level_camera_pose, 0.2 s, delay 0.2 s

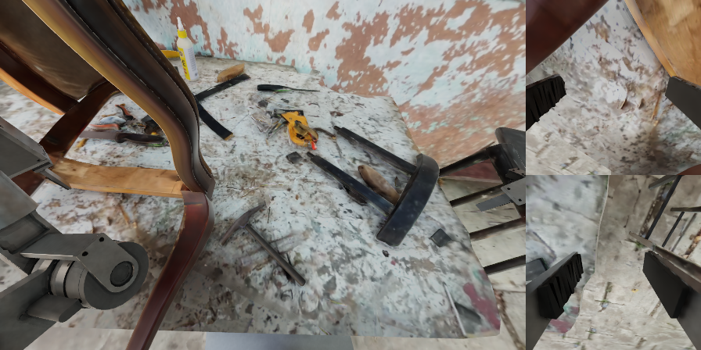R 635 403 199, 1 100 1, 97 -2 26, 55. L -432 383 162, -2 100 4, 72 -1 70, 96. Camera 482, 7 84 53, 100 -8 0
R659601300501600501597498526055 L392596291498600504572499570096

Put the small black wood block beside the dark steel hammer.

R649602294501600502567498574052 L392596291498600504572499570095
